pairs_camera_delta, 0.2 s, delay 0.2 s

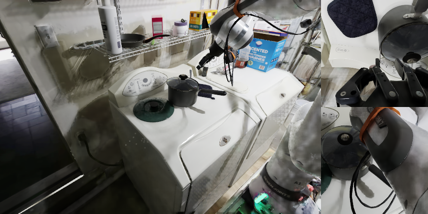R 234 -238 926, -44 47 77, -62 46 -63, 40. Camera 570, -1 -81 -59

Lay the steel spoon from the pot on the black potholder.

position x=-6 y=-12 z=+11 rotation rx=+1.3 ry=-1.8 rz=-0.7 grip=+1
